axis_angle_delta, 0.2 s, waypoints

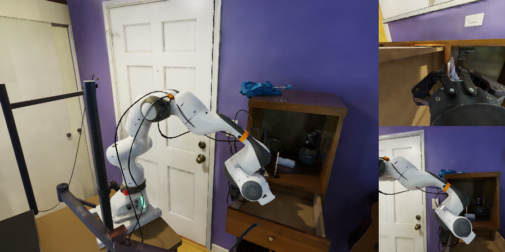R 450 -450 -376, 83 42 -37, 33 16 93, 37. Camera -383 -922 184, 61 73 -31, 77 -64 0

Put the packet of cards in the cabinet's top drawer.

position: -0.2 -0.1 0.1; rotation: -0.91 -0.41 0.00 0.4; gripper: 0.0
